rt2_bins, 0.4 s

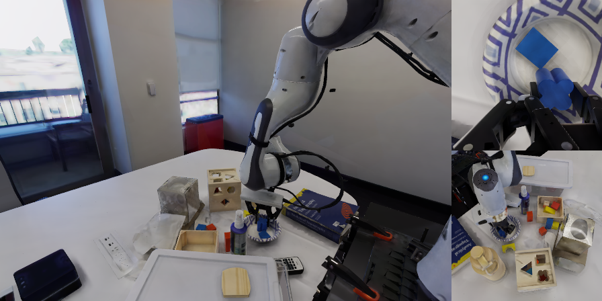R 490 -91 38, 0 0 -100, 95 30 0, 41. Camera 153 514 590, 61 -71 -36, -76 -65 -1

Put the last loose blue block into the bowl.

0 120 130 154 128 128 128 120
